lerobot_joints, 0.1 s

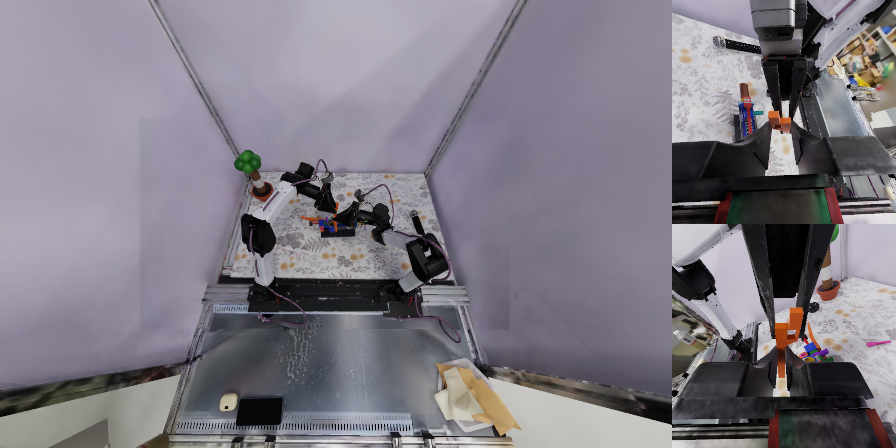R joints 26 90 41 57 -51 31, 290 -3 226, 22 97 8, 89 -16 -42, 13. L joints -23 113 108 -60 73 37, 315 3 259, -26 -93 -26, -90 14 42, 29. Camera -175 -4 972, 50 0 -87, 1 -100 0
{"right_j1.pos": 25.9, "right_j2.pos": 90.4, "right_j3.pos": 40.5, "right_j4.pos": 57.0, "right_j5.pos": -51.1, "right_j6.pos": 31.2, "right_grip.pos": 14, "left_j1.pos": -23.3, "left_j2.pos": 113.0, "left_j3.pos": 108.3, "left_j4.pos": -59.6, "left_j5.pos": 73.2, "left_j6.pos": 37.1, "left_grip.pos": 33}

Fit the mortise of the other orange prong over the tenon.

{"right_j1.pos": 25.9, "right_j2.pos": 90.4, "right_j3.pos": 40.6, "right_j4.pos": 56.8, "right_j5.pos": -51.2, "right_j6.pos": 31.1, "right_grip.pos": 0, "left_j1.pos": -23.3, "left_j2.pos": 113.0, "left_j3.pos": 108.2, "left_j4.pos": -60.9, "left_j5.pos": 73.5, "left_j6.pos": 38.3, "left_grip.pos": 52}
